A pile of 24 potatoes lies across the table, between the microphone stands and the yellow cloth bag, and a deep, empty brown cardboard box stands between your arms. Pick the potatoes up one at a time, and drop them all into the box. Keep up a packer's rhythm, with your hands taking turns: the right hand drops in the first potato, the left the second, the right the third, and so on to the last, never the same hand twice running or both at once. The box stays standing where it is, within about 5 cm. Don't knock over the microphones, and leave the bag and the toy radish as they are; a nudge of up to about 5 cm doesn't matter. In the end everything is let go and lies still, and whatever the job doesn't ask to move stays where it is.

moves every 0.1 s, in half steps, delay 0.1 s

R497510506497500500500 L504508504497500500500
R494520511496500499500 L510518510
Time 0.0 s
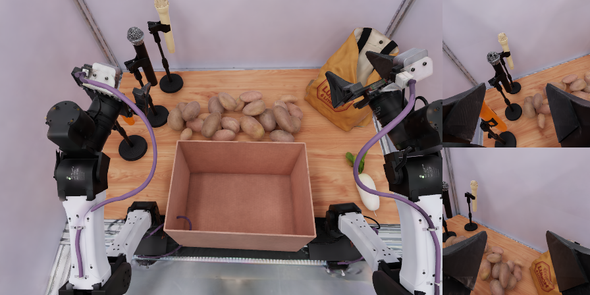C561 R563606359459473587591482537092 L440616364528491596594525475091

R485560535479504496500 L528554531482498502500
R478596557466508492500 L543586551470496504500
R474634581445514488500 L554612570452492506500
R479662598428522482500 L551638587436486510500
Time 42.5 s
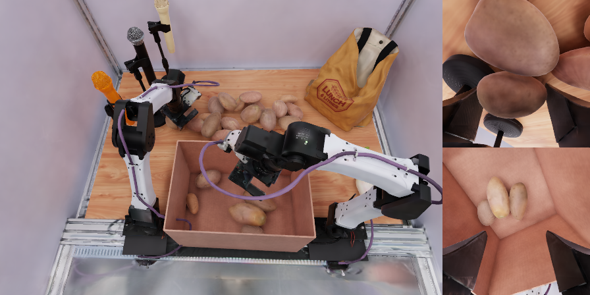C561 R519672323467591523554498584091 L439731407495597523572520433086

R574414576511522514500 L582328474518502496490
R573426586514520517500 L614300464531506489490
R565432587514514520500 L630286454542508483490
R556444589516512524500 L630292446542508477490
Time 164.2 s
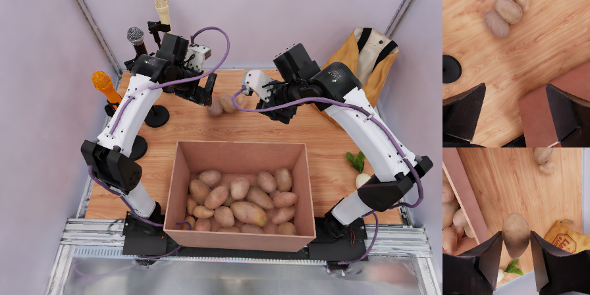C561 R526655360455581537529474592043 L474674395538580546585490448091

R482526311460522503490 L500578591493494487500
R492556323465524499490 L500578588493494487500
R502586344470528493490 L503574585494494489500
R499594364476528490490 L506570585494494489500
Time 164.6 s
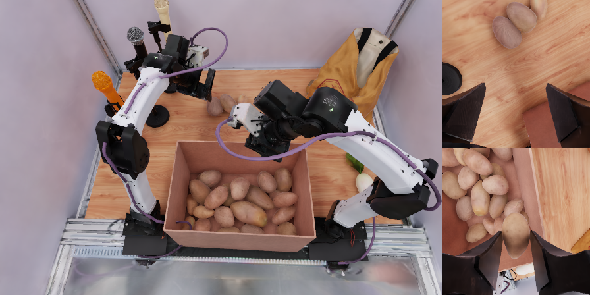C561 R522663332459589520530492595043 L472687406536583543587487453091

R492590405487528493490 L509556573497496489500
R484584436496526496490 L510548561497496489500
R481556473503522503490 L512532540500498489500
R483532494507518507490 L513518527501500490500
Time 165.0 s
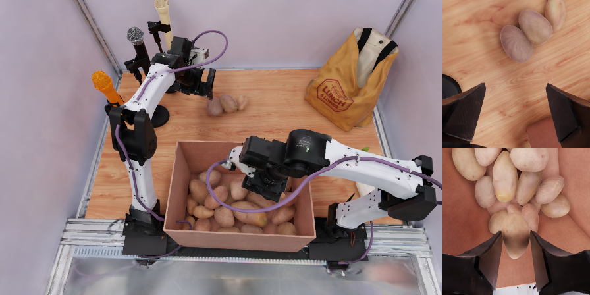C561 R523682314474596510536500593043 L471699417534585541589484458091

R483502509510512513490 L513504515501502490500
R486490511511508514490 L511496508501502490500
R490484510511504514490 L511496506501504490500
R493484510511502511490 L508494503503504492500
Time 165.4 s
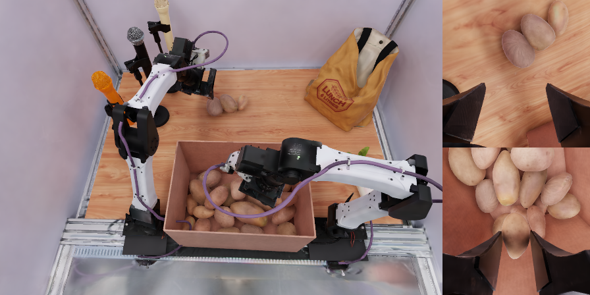C561 R522686313475596511542501591043 L472700419535584541590483459091

R496482510511500511490 L508496503501504493500
R496480510511500511490 L507496501501504493500
R497482508510500510490 L506498500500502494500
R497488506507500504490
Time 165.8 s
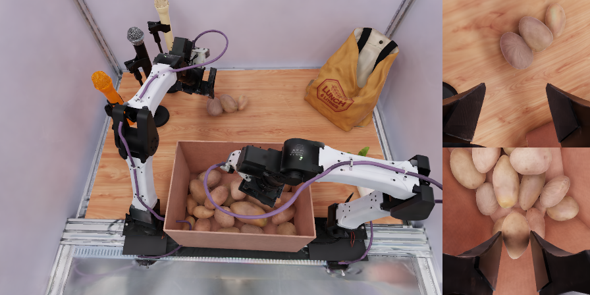C561 R521685313472595514543500590043 L473700419537583542589482458091

R499496504
R497500503
hold
hold
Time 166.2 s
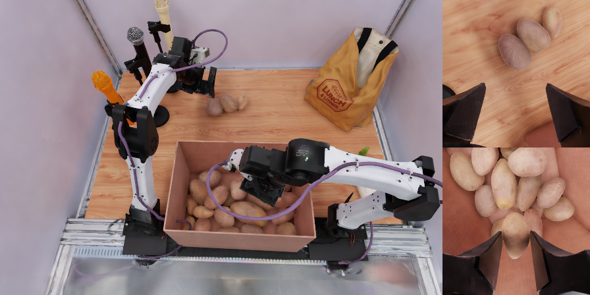C561 R522684314470594516543498590043 L473700419538582542588480458091

L497502497
L497502497
L497502497
hold
R499496499
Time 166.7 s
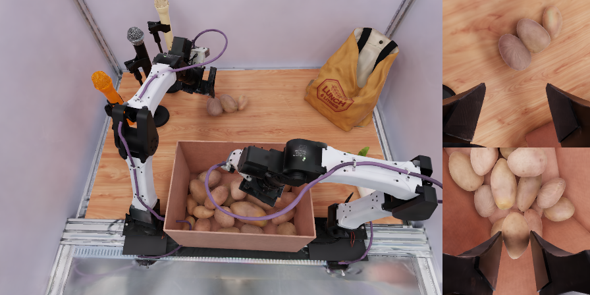C561 R521684314471594516543497590043 L473700419538582542588480458091

L499502499
L500502497
hold
hold
R501500499499500501539 L504522501
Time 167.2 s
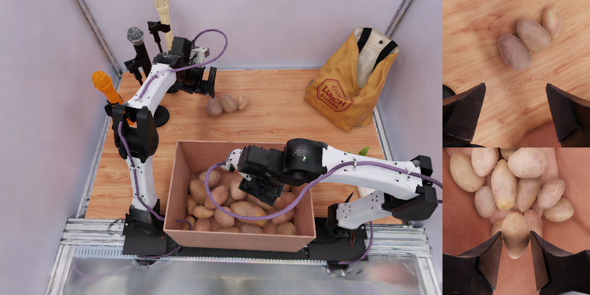C561 R521684314471594516543498590043 L473700419538582542588480458091

R501500499499500501539 L507542504
R501500499499500501537 L518578513499502501500
L528604522
L537614528
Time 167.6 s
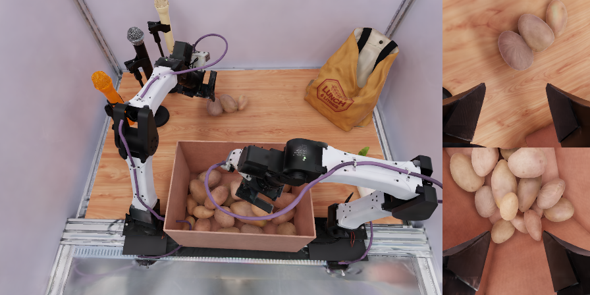C561 R521684314471594516543498590081 L473706419538583540589480458091

L540618528
L541596527
L543574528510502499500
L534552525510500499500
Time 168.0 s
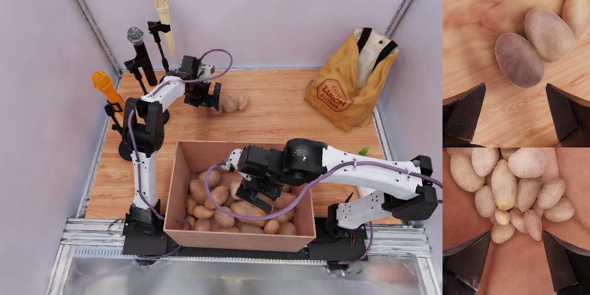C561 R521684314471594516543498590081 L477725421538584538589479459091

L527542521508500500500
L520530517507500501500
L518526513
L514522508
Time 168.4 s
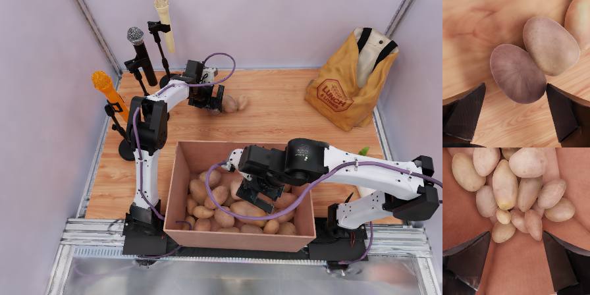C561 R521684314470594516543498590081 L479728423539583540588479458091

L510522504
L507520504
L506518503
L506518503
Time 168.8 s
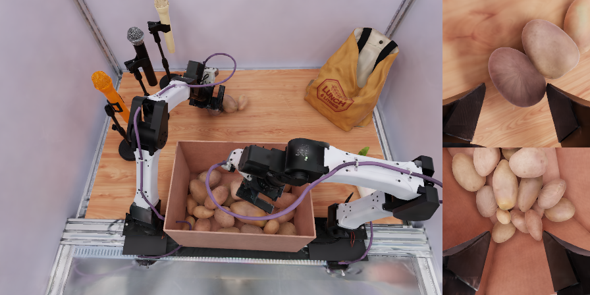C561 R521684314470594516543499590081 L480729424539582541588479458091

L506518503
L506516503
L503512500
L501506499
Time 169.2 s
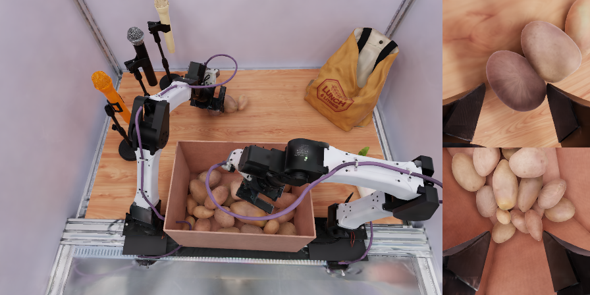C561 R521684314470594516543498590081 L481731424539583541588479458091

hold
hold
hold
hold
L500496500
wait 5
R500492500500500500475 L500496500500502500460
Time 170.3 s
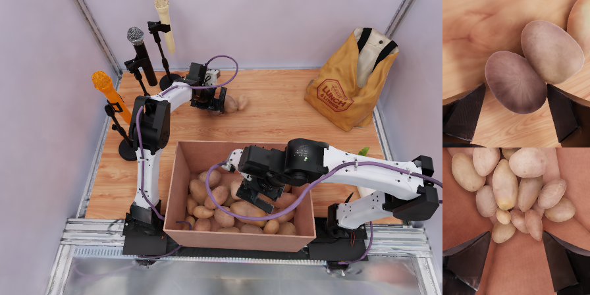C561 R521684314470594516543498590081 L481731424538583541589480458091

R500484503500502500475 L499496499500502500460
R500452514501506504481 L497496500500500500460
R499420527501512507500 L496496501500500500460
R500398557503520511500 L496490501500500500460
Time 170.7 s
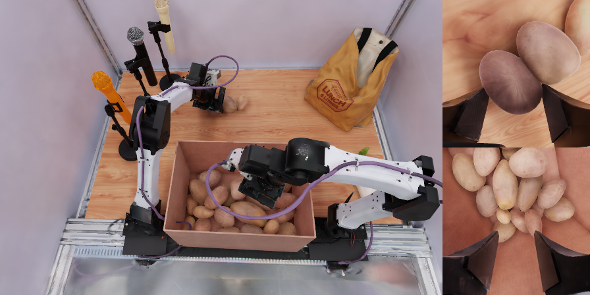C561 R521681314469594516543499590056 L482731424539583541588480457076

R506398579503524511500 L497482500500500500460
R513418598501528507500 L497446489
R515432605501526507500 L497408480
R512448610500526508500 L496356453504502499490
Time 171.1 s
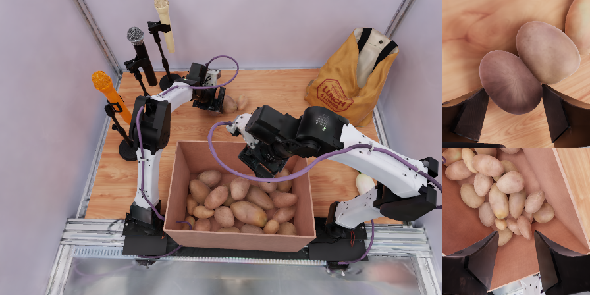C561 R519665328462589525558502582056 L481731423538583540588480458076

R509456613500526511500 L500304438516506496490
R506472619500528514500 L508262424530512490490
R501486622502530518500 L517254407540520488490
R498502624503532520500 L519278384534526491490
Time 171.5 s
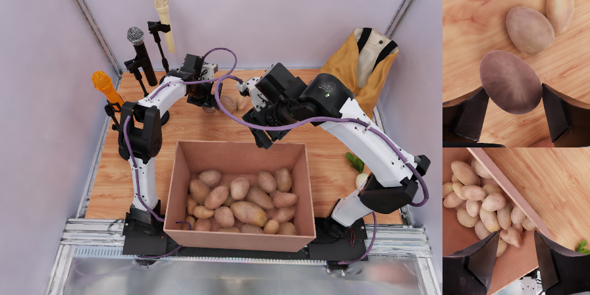C561 R522660348463587533572505569056 L479710414537583542588483456076

R488508632506532525500 L516312373527528496490
R481518636509534528500 L515336366518530501490
R479530640507538530500 L511348359516530504490
R481542639507540530500 L511346353511532506490
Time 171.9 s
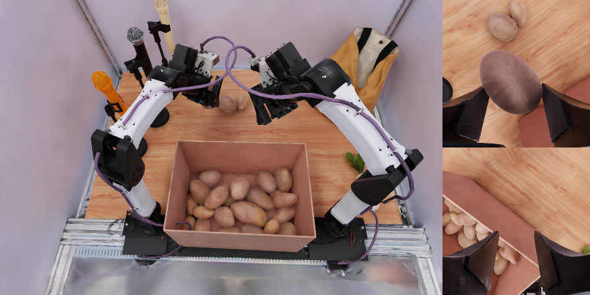C561 R524663368463583542585512552056 L481680393544577546580490440076

R479546640509540531500 L511332353513532507490
R484550639509542531500 L509340340510532507490
R484550639511542531500 L503362323504532510490
R487556639510540530500 L496420299494532514490
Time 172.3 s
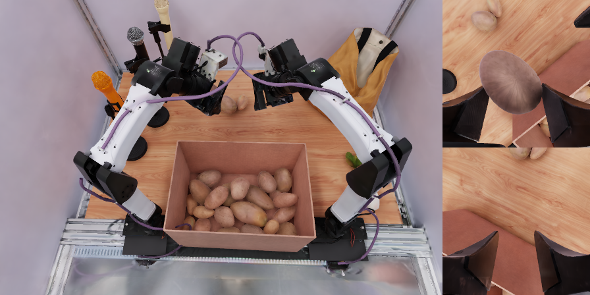C561 R525672384464579550591519536056 L485660375548576543570496428076

R489560636511540528500 L489460289487530518490
R494566634510538527500 L483516292483526523490
R496568632511538525500 L482548302482520524490
R498570627511536523500 L481594332482514527490
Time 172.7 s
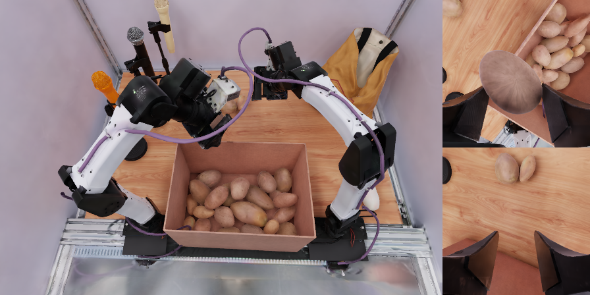C561 R525684401466575557594529518056 L486655342548583528551499414076

R501572624511534523500 L485620359483508528490
R501566610511530517500 L492622405489500526490
R502558598511526514500 L505612441494496517490
R499540575510520510500 L520576474500490503490
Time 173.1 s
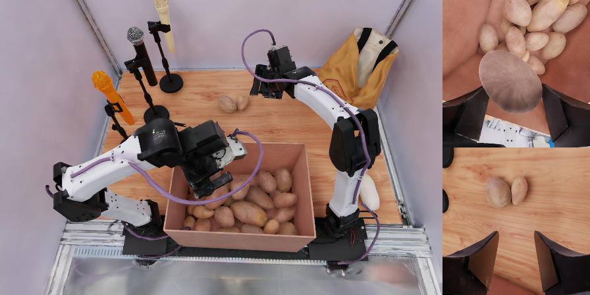C561 R525697416469572562593536505056 L481674318531594513539500408076

R497524557510514507500 L524550493503490494490
R499510538509510506500 L524516501504490487490
R502500530508508503500 L521498504503492486490
R504498524507508501500 L517492503501494487490
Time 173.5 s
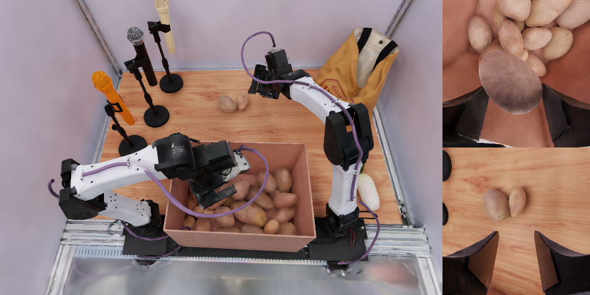C561 R524702421469570564592539501056 L482684316525596513540502408076

R507500521506506500500 L513492501501494490490
R507502518504506501500 L510492501501494490490
R507502518503506500500 L510492501501494490490
R507504516503506500500 L508492500501496493490
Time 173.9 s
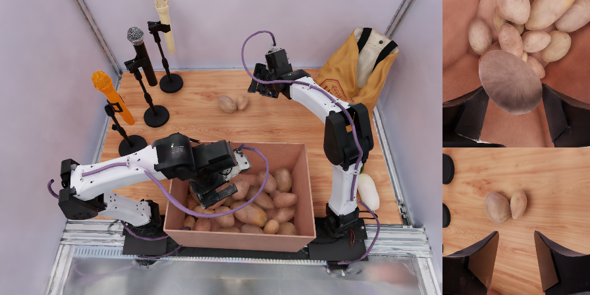C561 R524701423470569566592540501056 L483684316528595514542501409076

R506504511 L506496500501496496490
R501498507
R499492504
R499492501
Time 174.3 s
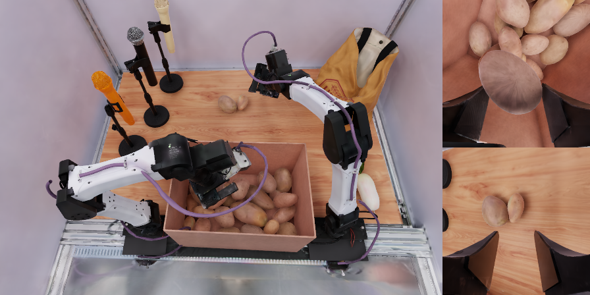C561 R525703424471569567592539499056 L484683316530594515543500410076

R499494501
R499494501
R499494501
R499494501
R499494501
R499494501
R499494501
R490510507507502501500 L500500500500502500516
R482528513511504500500 L500500500500502500516
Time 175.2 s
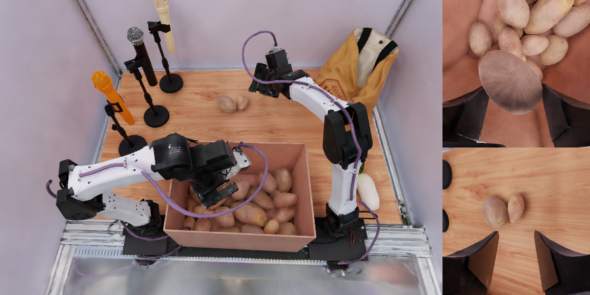C561 R525702424471568567592540499056 L484683316530594515543501410076

R468564524517506500500 L500500500500502500516
R459604527516508499500
R451624527508506497500
R449620529506504497500
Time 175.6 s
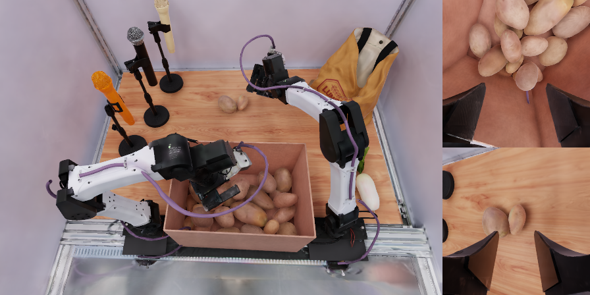C561 R521712429474563573592540499056 L484683316530594515543500410091

R461592531
R468566533506502500500
R472538528507502501500
R472518526508500503500
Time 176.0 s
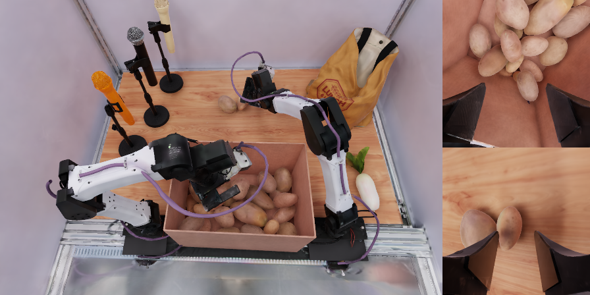C561 R517728433476564573592538497056 L484683316530594515543501410091

R475508514507500501500
R480510509
R484510501
R487508499
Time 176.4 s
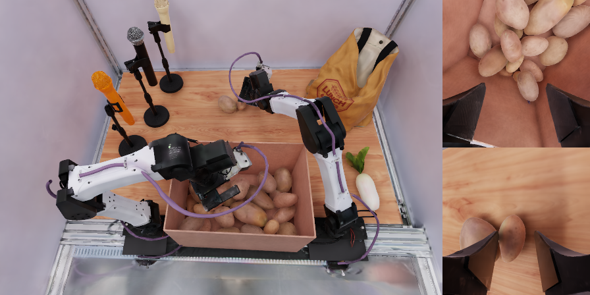C561 R515728435476562575592539498056 L484683316530594515543501410091

R489504497
R487504496
R487504496
R489504497
R492504497
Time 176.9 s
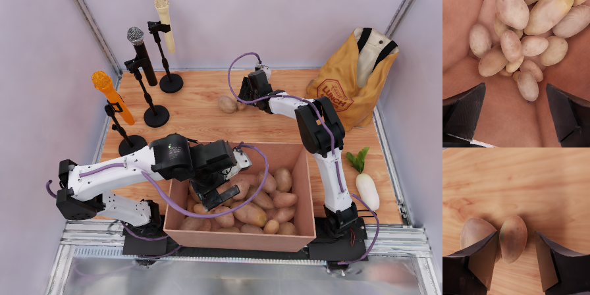C561 R514729435475562575592539499056 L484683316530594515543501410091

hold
hold
hold
hold
R503500500500500500460 L500492500
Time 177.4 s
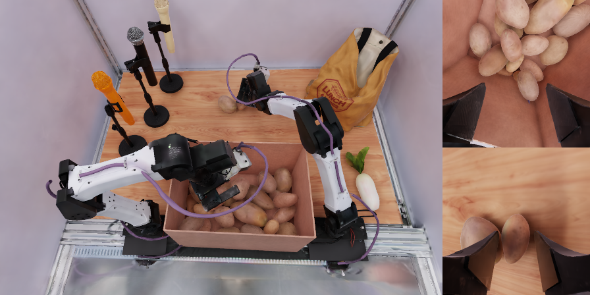C561 R513729435475562575592538499056 L484683316530594515543501410091

R503500500500500500460 L500486503500498497500
R503500500499500501460 L499454516503494494500
R504502499500500500461 L502424530504490490500
R504494499500500500461 L502398555507484484500
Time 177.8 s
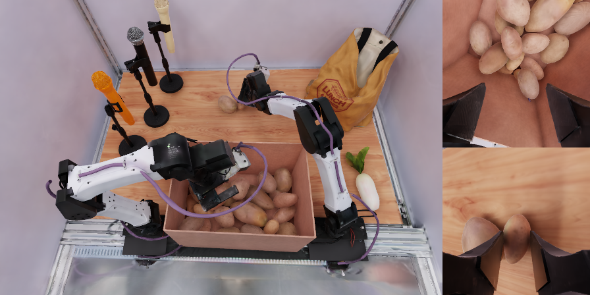C561 R513729435475561575592539499041 L483681316530594515543501410091

R501488496500500500461 L498400576507482484500
R506452483 L491420595507480487500
R506414472 L488432603507482487500
R510364439501494499490 L492444610508482486500
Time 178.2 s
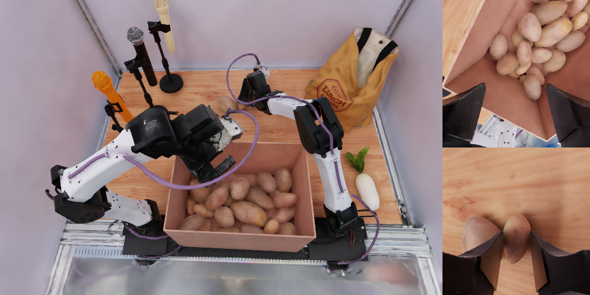C561 R513729434476562574592538498041 L482664331538589526557500418091

R509316411507490499490 L496450615510482484500
R505288381511478497490 L502464620510482482500
R502290364513468493490 L506476627513482479500
R503322349508460483490 L513492634514480474500
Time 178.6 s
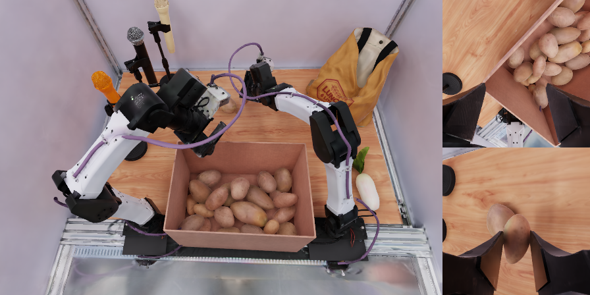C561 R514700423471557577592539505041 L478659348538586534568499427091

R508358336501454476490 L519498640517480472500
R510386325493448468490 L523516641518478470500
R512394318489444463490 L525534643518476470500
R512388318487440462490 L528550640518476470500
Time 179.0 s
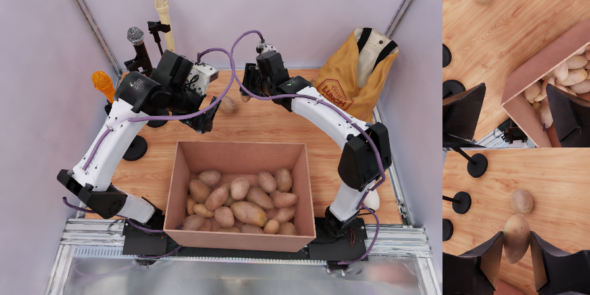C561 R514677402462559572592529525041 L476662366540581543578495437091

R513370316490438462490 L530552643520474469500
R517378303487436459490 L535554641521472467500
R526396289484436456490 L537554641521470467500
R533442271477438452490 L539556640521470467500
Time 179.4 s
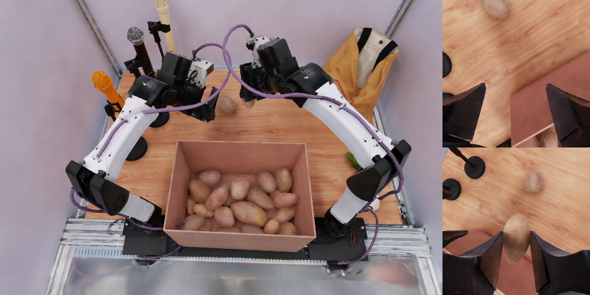C561 R511656383454563562587517547041 L477673380540576551584491446091

R540480261473438448490 L537556641522470469500
R543542264469442444490 L532558641521470470500
R550576273469446444490 L529558641520468472500
R553616307474456446490 L526558638520470474500
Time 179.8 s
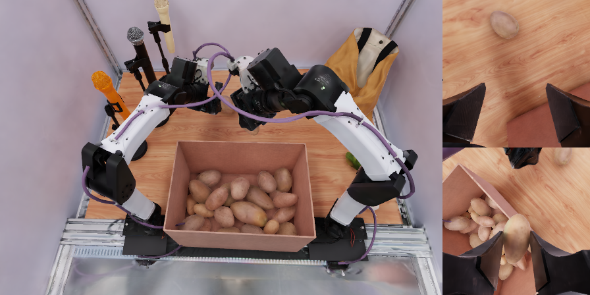C561 R509652345452579537567506574041 L481687398540570559589483458091

R553640339480462449490 L525558634518470476500
R545642389486474458490 L522552617517474480500
R529630428490482470490 L517544605517478483500
R513590467496492484490 L513526581517482486500
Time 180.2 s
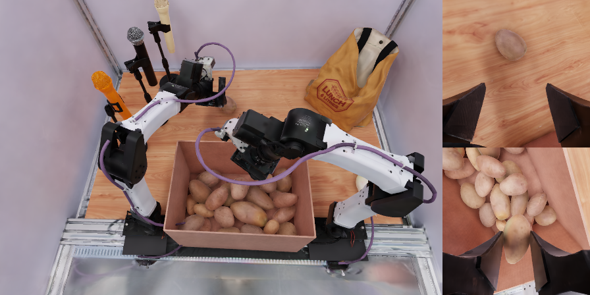C561 R516674322469593519550498587041 L485699412539567564592478467091

R506562486499496493490 L509512565515486487500
R503524494 L506498548514488491500
R506510494 L502494538513490493500
R511502494 L499494530510492493500
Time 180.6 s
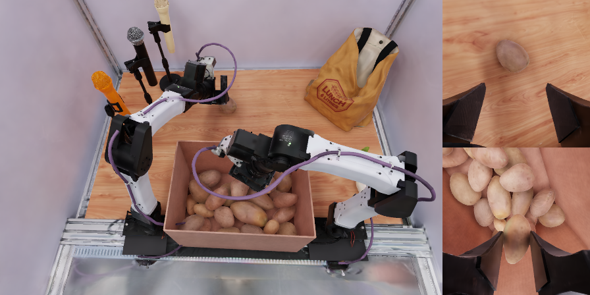C561 R515682322472594518549498587041 L486702416538564567592477469091

R516502493 L499494527508494494500
R520504491 L499496524507494496500
R520504491 L497498523507494496500
R518502493 L499498521507494496500
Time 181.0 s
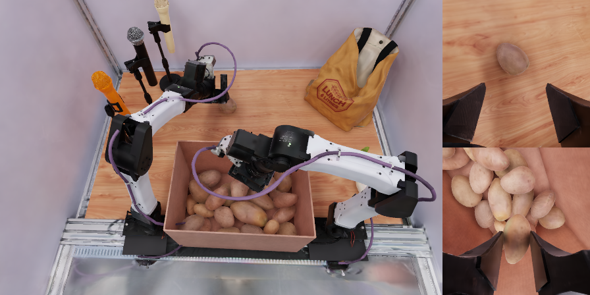C561 R515682322471594519549498587041 L486701417538562568592476470091

R511500494 L497498517506496497500
R510502496 L499500510
R507504496
R507506499
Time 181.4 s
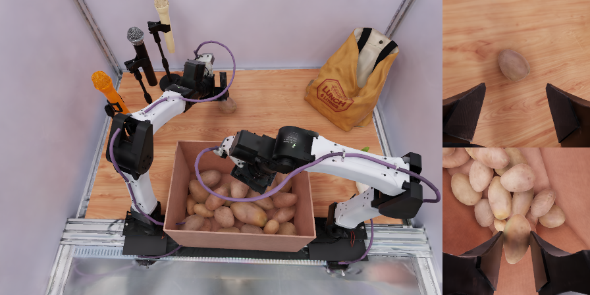C561 R516682321470594519548498587041 L486700420538559571593476471091

R504502499 L499504496
R504502499 L499506496
L499504496
L500502497
